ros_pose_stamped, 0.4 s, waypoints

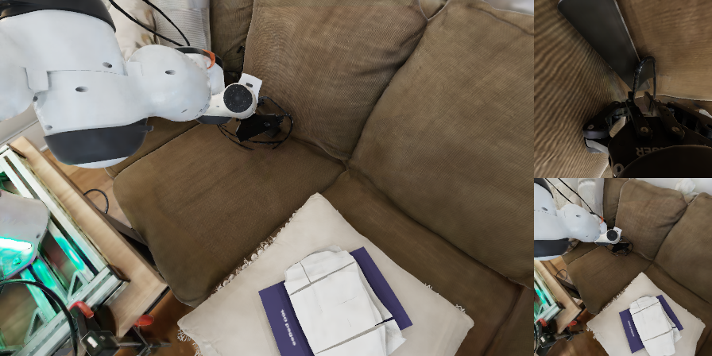R 667 43 32, 42 49 -76, -84 52 -13, 28. Camera 231 -527 741, 31 39 -86, 64 -76 -11
pose: {position: {x: 0.6673, y: 0.0428, z: 0.0324}, orientation: {x: -0.475, y: 0.810, z: 0.109, w: 0.326}}
gripper: {position: 0.0278}

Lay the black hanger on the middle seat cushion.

pose: {position: {x: 0.6718, y: 0.0412, z: 0.0296}, orientation: {x: -0.476, y: 0.812, z: 0.096, w: 0.324}}
gripper: {position: 0.0276}
